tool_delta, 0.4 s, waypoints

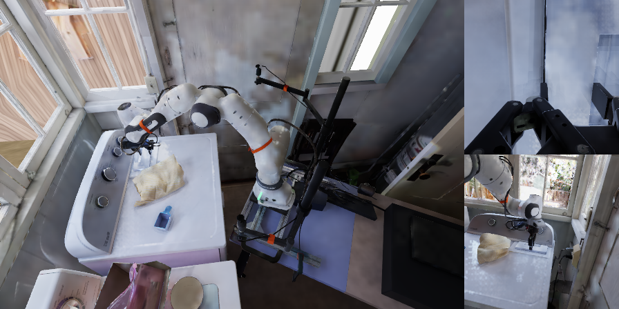R -515 1016 881, 0 100 0, -99 0 -11, 52. Camera 1041, 0 76 65, 100 0 0

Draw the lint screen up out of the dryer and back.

R502500531499500499459
